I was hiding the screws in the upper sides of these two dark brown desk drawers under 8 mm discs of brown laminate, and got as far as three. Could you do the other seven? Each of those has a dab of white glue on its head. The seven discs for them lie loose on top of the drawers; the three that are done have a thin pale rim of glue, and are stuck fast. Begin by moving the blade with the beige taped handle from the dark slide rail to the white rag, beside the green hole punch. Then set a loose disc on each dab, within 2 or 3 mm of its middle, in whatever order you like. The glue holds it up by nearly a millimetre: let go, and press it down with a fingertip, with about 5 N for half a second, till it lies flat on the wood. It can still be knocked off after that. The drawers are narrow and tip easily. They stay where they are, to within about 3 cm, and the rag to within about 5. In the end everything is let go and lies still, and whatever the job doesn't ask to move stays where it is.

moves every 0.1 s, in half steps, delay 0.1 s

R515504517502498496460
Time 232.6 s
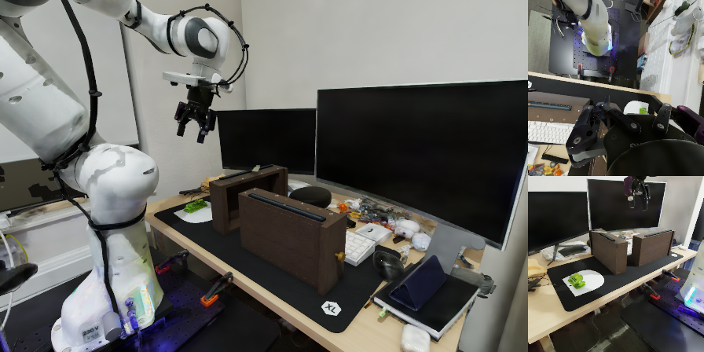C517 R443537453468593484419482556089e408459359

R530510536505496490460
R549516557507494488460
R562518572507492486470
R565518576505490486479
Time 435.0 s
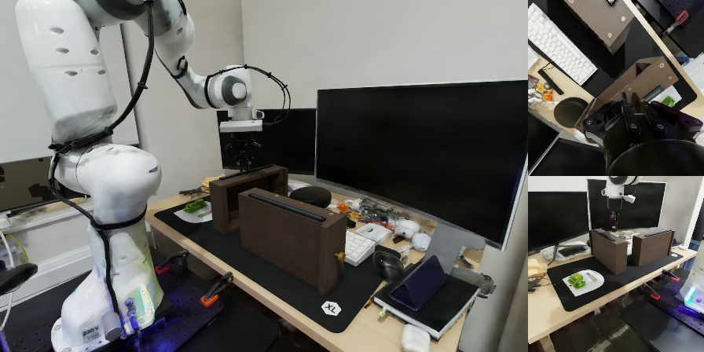C517 R483570486500600500400500502020e429457390

R560506562
R553506555
R545504547
R536500536
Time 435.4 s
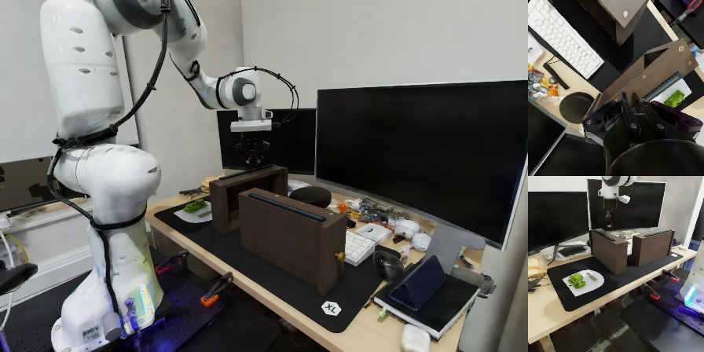C517 R491571494501600501400501503020e433459398

R528502530498496504500
R523504523498496504500
R519506521500496504500
R515506519500496504500
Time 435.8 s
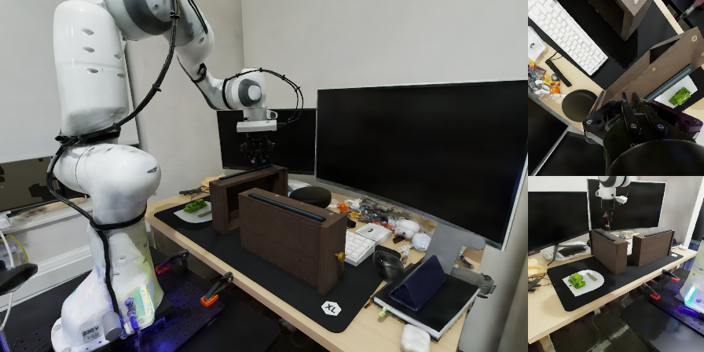C517 R495572498502600500400502503020e436460402

R511508515500496504500
R509510513500496504500
R505510510500496504500
R503508510500496504500
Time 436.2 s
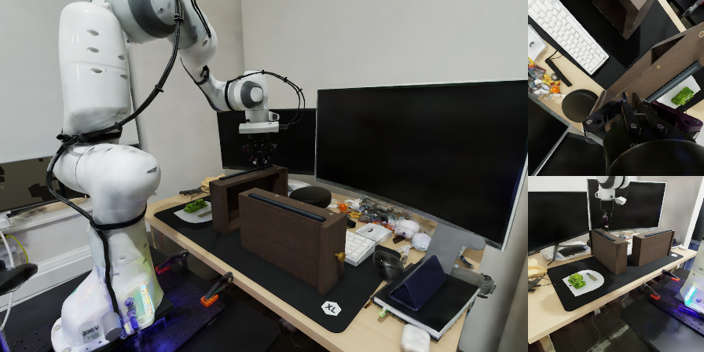C517 R497573499501600499400501503020e437461405

R503504510502496504500
R503500510502496504500
R503498508502496504500
R503496508502496504500
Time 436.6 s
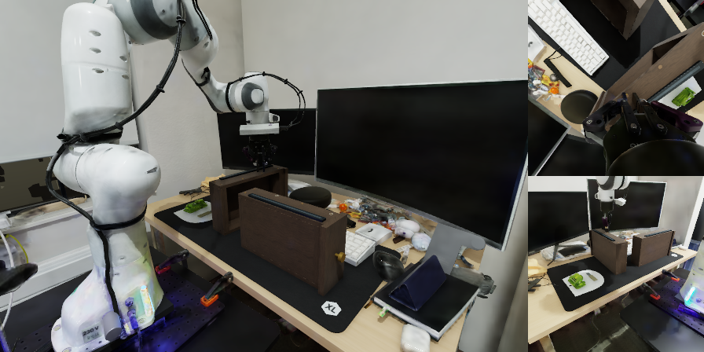C517 R497574499501600499400501503020e438462405

R502498508502496504500
R500498508
R496500506
R496500504
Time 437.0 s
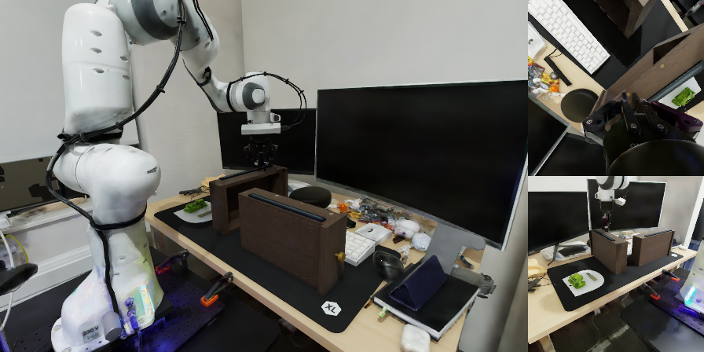C517 R498574500501600500400501501020e438462406

R496500502
R496498500
R496498500
hold
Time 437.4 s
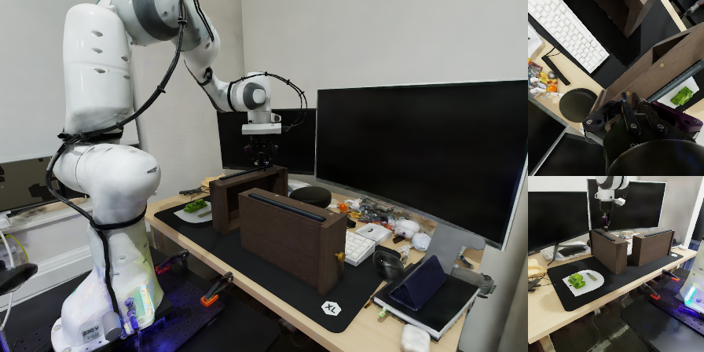C517 R497574500499600500400499501020e438462406

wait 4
R500506500
R498512500
R498518502
R498520502
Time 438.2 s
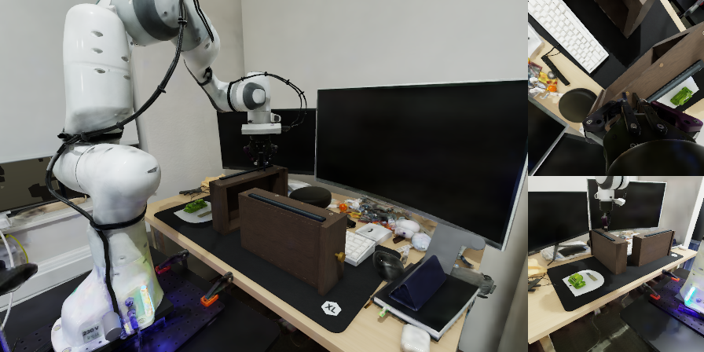C517 R497574501499600499400499501020e438462407

R500516502
R502512504
R502508504
R502506504
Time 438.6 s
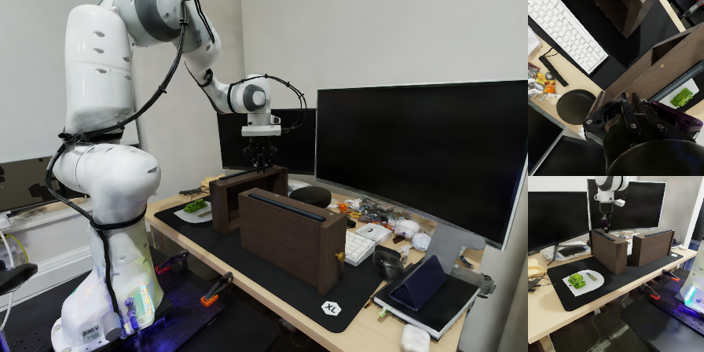C517 R497576500499600498400499501020e439463407

R502504504
R502504504
R502504504
R502504504
R502504504
R500504502
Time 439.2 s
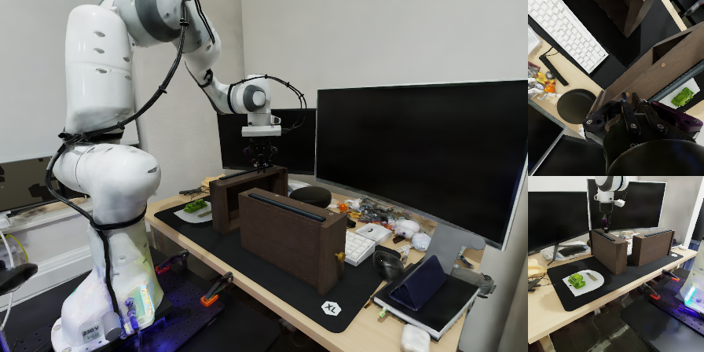C517 R497576501499600499400499501020e439463407

hold
hold
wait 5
R498502498
R498502498500500500480
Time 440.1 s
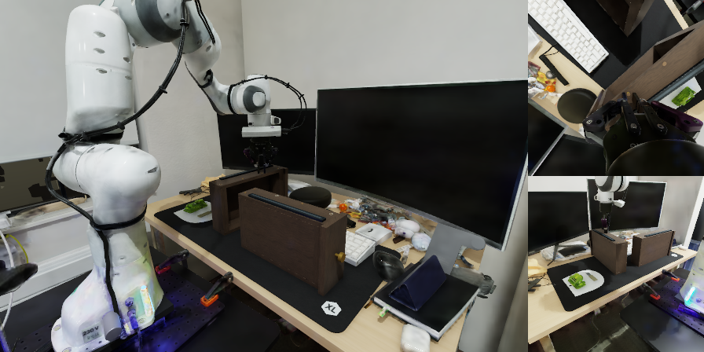C517 R497577501499600500400499501020e439463408

R498502496500500500480
R498502496500500500484
R496502496500500500494
R496502496500500500494
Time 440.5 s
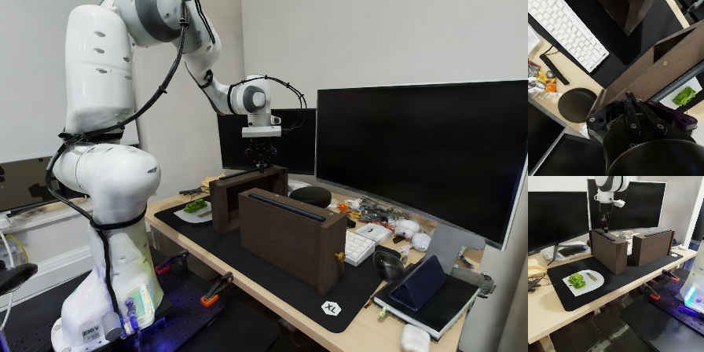C517 R497576501500600500400500501006e439463408

R496502496498500500494
R496502496
R496502496
R496502496
R496502496
R496490494
R496478494
R500476494
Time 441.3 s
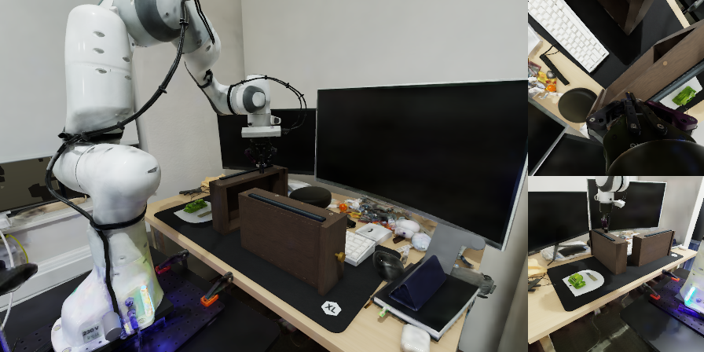C517 R497576501500600501400500502006e439463407

R504476494
R506478496
R508480497
R508480498
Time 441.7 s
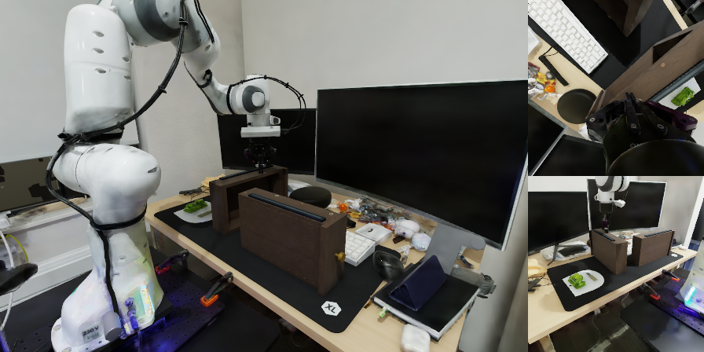C517 R497576501499600500400499502006e439462407

R508480498
R508480498
R508480498
R508480498
R510480499
R510482501
R510488501
R510494503
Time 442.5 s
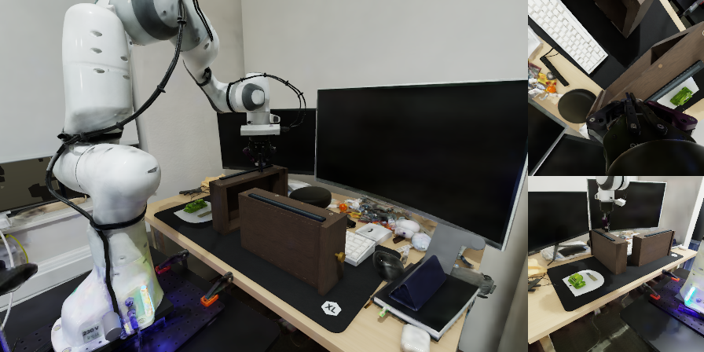C517 R496575500499600500400499502006e438462406

R508498502
R506502502
R504504502
R504504502
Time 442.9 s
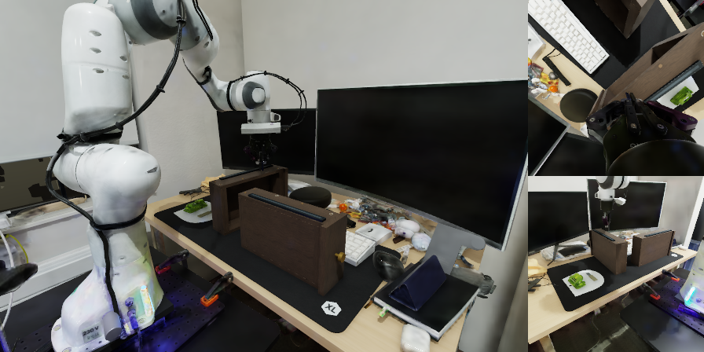C517 R497573500500600500400500502006e438462406

R504504504
R502504504
R502504504
R502504502
R502504502
hold
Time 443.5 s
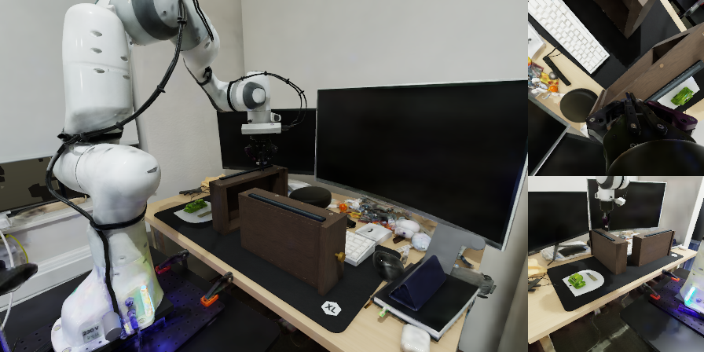C517 R498574500500600499400500502006e438462406

hold
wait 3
R500506500
R500512500
R500514500
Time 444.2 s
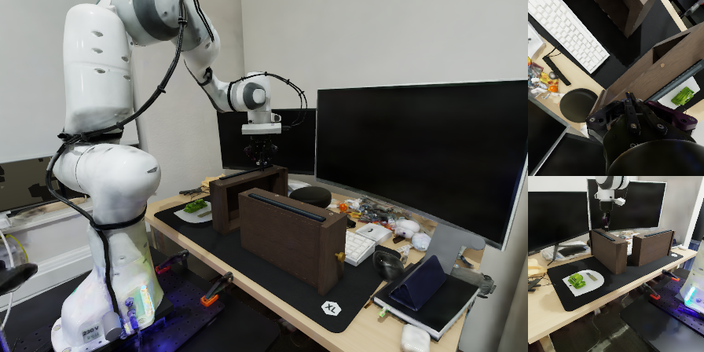C517 R498574500500600499400500502006e439462407

R500512500
R500508500
R500504502
hold
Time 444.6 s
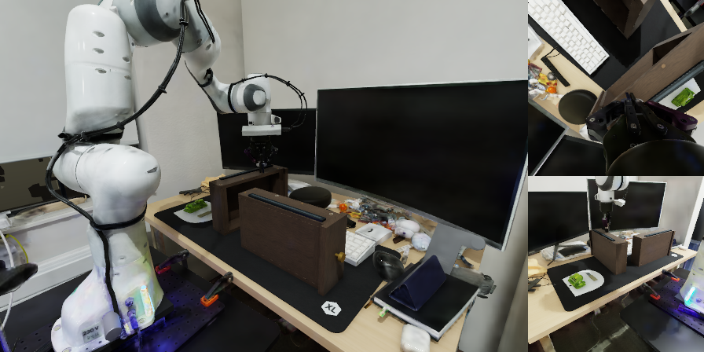C517 R497576500499600498400499502006e439463407

hold
hold
hold
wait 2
R498504498
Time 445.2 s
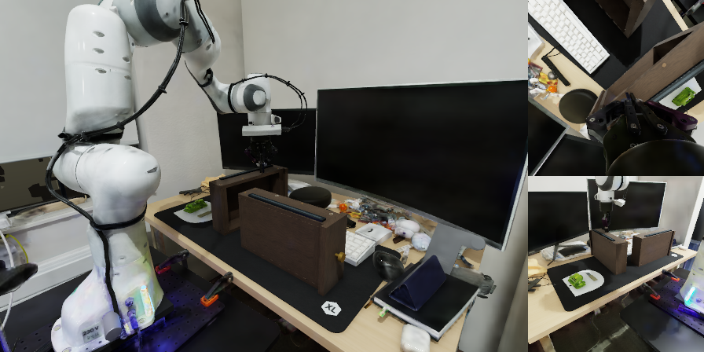C517 R498576501500600499400500502006e439463407

hold
hold
hold
hold
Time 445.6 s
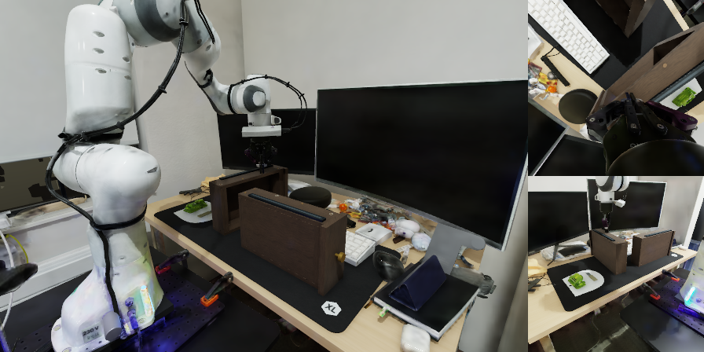C517 R498576500500600499400500501006e439463407

hold
R500492500502498500514
R500488500502498500509
R500488500500500500508
R498488498
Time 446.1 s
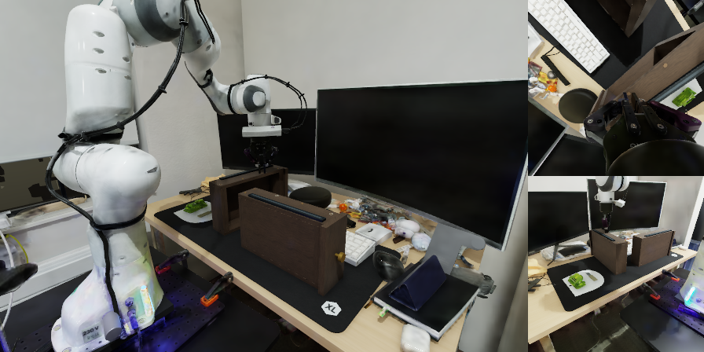C517 R498576501500600500400500501016e439462407

R498490498
R498490498
R498490498
R498490498
R498492498
R498494498
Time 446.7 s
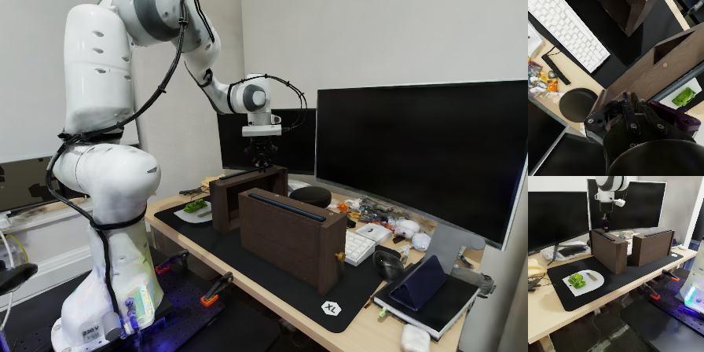C517 R498575501500600500400500501015e439462407

R498496496
R498498496
R496500496
hold
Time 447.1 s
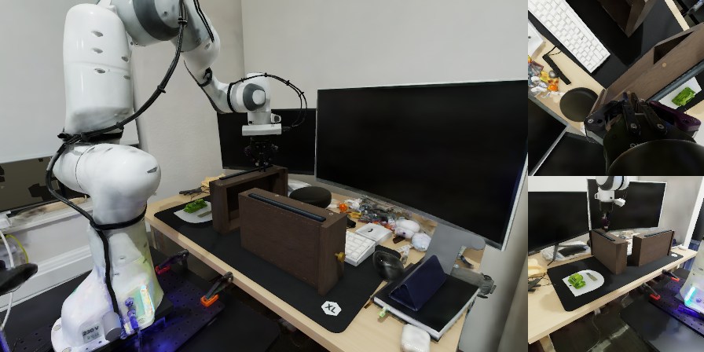C517 R498575501500600500400500501015e438462406

hold
hold
hold
hold
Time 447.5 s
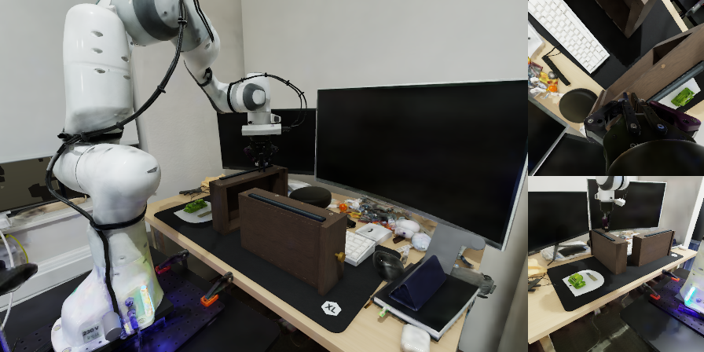C517 R498575500500600500400500501015e438462406

hold
R500500502500500500485
R500500502500500500485
R500500502500500500488
hold
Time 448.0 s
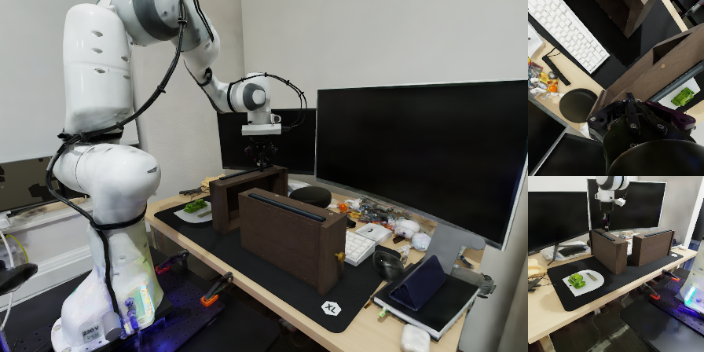C517 R498575500500600500400500501001e438462406

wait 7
R500516500
R500532500498500502500
R500532500
R502528500
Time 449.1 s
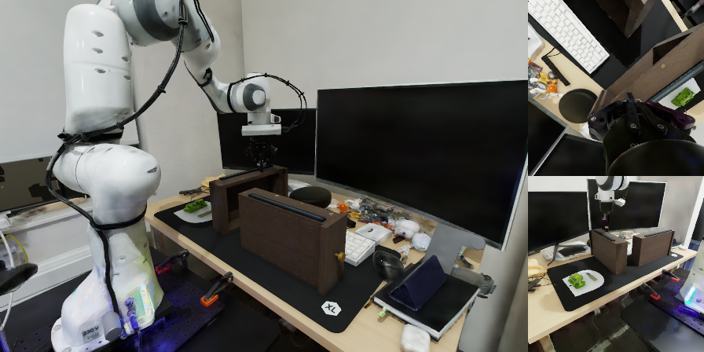C517 R497576500500600499400500501000e439462407

R502522502
R502522502
R502522502
R502522502
R502504502
R502488502
R502474502
R502460502
R502458502502500500520
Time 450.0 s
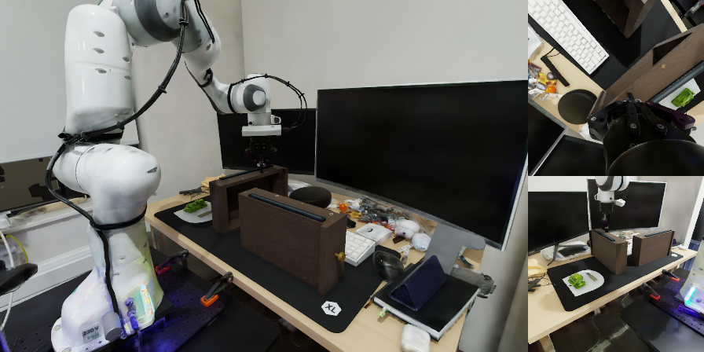C517 R497576500499600498400499501000e439462407

R500458500504500500520
R498466496504500500516
R496472494502500500506
R496478494
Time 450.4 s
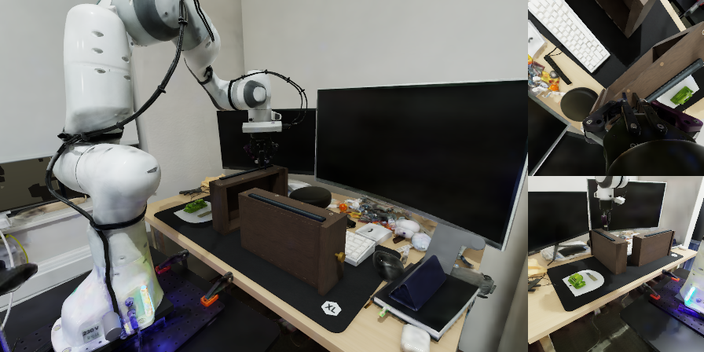C517 R498573501500600499400500501020e439462407

R496480494
R496482494
R496482494
R496482494
R496486496
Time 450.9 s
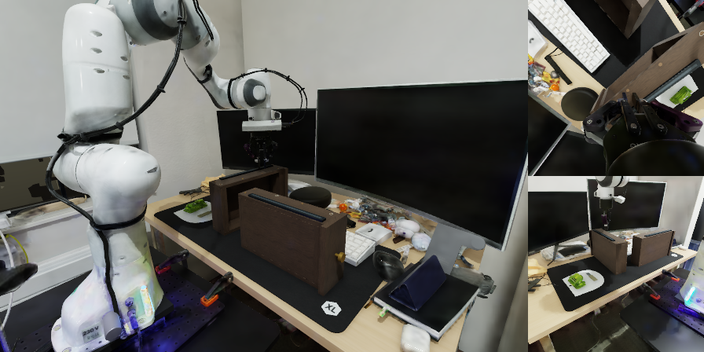C517 R498571501500600499400500501019e438462406

R498494496
hold
R498506498
R498506500
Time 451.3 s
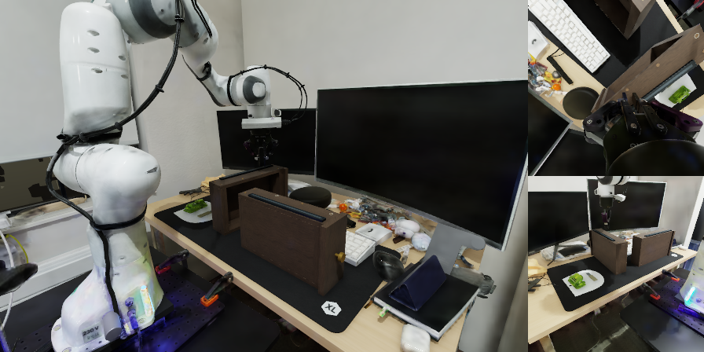C517 R498569500500600500400500501019e438461405

R498506500
R498504502
hold
hold
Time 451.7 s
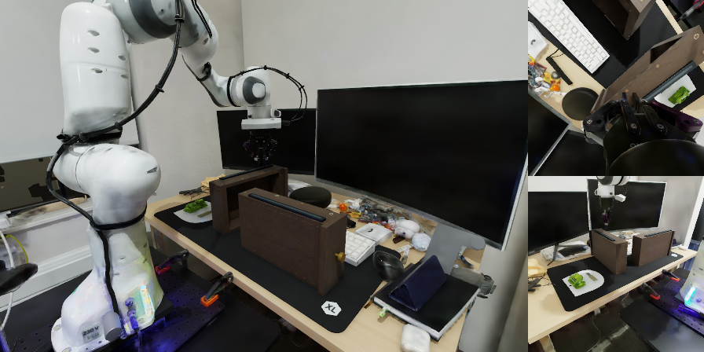C517 R497570500500600499400500501019e438461405

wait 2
R502482502502500500540
R502464502502500500540
R502436502502500500540
R500412502500500500540
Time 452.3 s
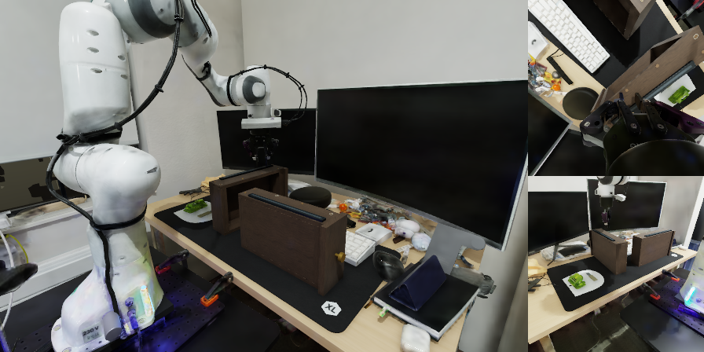C517 R498568500500600500400500501037e437461404

R498398502500500502540
R498394500500500502538
R500424500498500502529
R500456500498500502519
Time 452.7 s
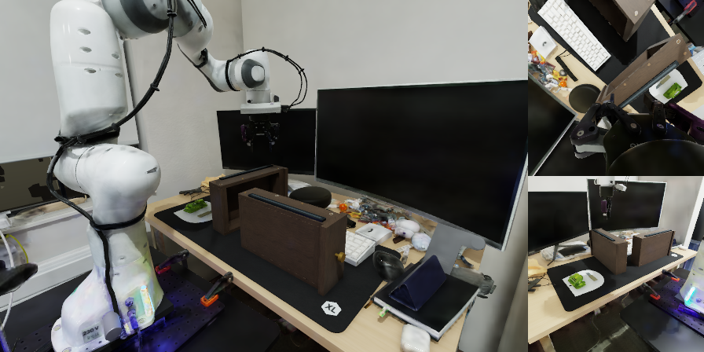C517 R498555500500600501400500501074e435460400

R500484502498500502510
hold
hold
hold
hold
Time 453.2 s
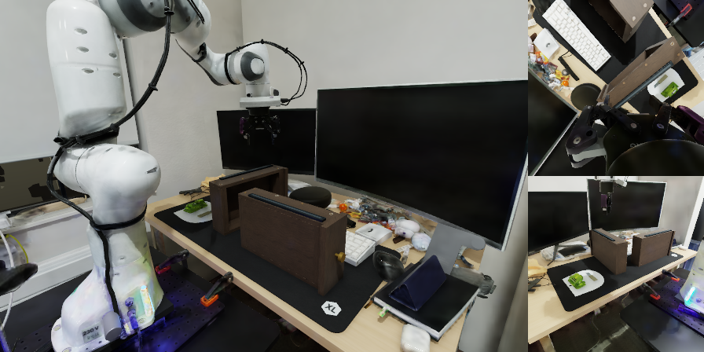C517 R497551500500600501400500501089e435459399

R502498504
R502498506
R502500504
hold
